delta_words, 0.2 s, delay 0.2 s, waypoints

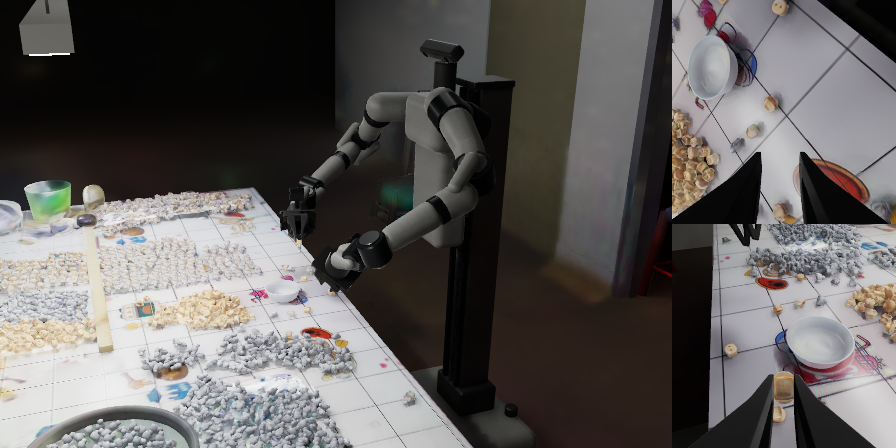R -103 712 1833, 8 30 -95, -100 2 -7, 12. L -19 714 1537, -24 76 60, 79 51 -34, 23. Camera 825, 0 34 94, 100 0 0

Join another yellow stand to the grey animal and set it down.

R left 28 down 20 away 49 tipaway 1 cw 1 tipleft 1 close 12 L right 22 down 30 near 40 tipnear 12 cw 8 tipleft 7 open 1
